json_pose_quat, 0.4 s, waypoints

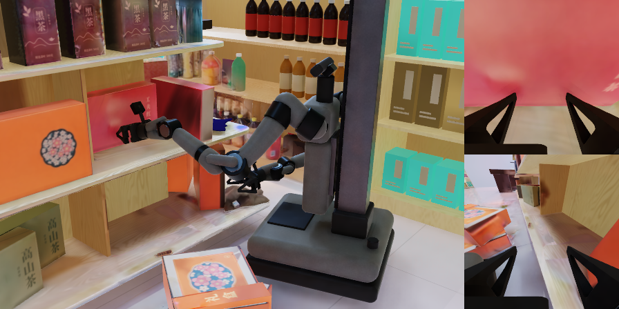R 374 5 170, 60 78 -19, 79 -61 -1, 89. L 733 203 412, 92 -30 -24, -31 -95 -1, 89. Base. Camera -377 1757 1002, 37 -86 -34, -92 -40 0
{"right": {"position": [0.374, 0.005, 0.170], "rotation": [0.282, -0.695, -0.337, -0.569], "gripper": 0.089}, "left": {"position": [0.733, 0.203, 0.412], "rotation": [0.093, 0.778, -0.126, 0.609], "gripper": 0.089}, "base": [0.000, 0.000, 0.000]}

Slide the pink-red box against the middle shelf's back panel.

{"right": {"position": [0.373, 0.002, 0.166], "rotation": [0.282, -0.697, -0.337, -0.567], "gripper": 0.090}, "left": {"position": [0.737, 0.203, 0.407], "rotation": [0.097, 0.780, -0.127, 0.605], "gripper": 0.090}}
